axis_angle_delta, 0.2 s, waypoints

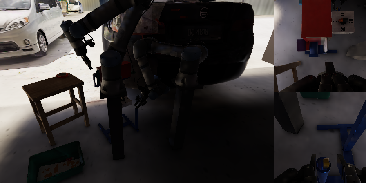R 267 43 281, -27 65 -71, 92 39 0, 36. L 216 388 691, 15 -31 -94, -92 -39 -2, 0. Camera -888 276 1096, 85 -18 -49, -20 -98 0

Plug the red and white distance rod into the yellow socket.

right position: -0.1 0.2 -0.2; rotation: -0.90 -0.39 -0.22 0.1; gripper: 0.0
left position: 0.0 0.0 0.0; rotation: -0.99 0.12 0.09 0.1; gripper: 0.0
